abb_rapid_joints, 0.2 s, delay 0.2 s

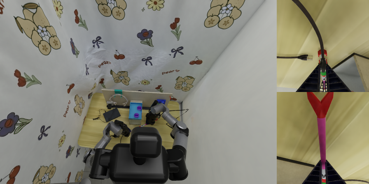R joints -62 -32 56 -60 -81 75 7, 389 -84 34, -14 24 -96, -90 -44 2, 9. L joints -12 28 -22 -118 40 83 -63, 308 82 54, 17 -36 -91, 90 43 0, 13. Camera -82 22 1413, 52 -1 -85, 2 -100 2
T_ROB_R: MoveAbsJ [-61.9,-31.9,55.6,-60.1,-81.4,75.0,7.1], vmax, fine, tool0;
T_ROB_R: g_MoveTo 8.6;
T_ROB_L: MoveAbsJ [-11.7,27.7,-21.7,-117.8,39.6,83.1,-62.9], vmax, fine, tool0;
T_ROB_L: g_MoveTo 12.6;

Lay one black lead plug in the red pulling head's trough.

T_ROB_R: MoveAbsJ [-60.8,-32.9,55.9,-64.9,-80.0,73.5,10.3], vmax, fine, tool0;
T_ROB_R: g_MoveTo 0.0;
T_ROB_L: g_MoveTo 0.0;
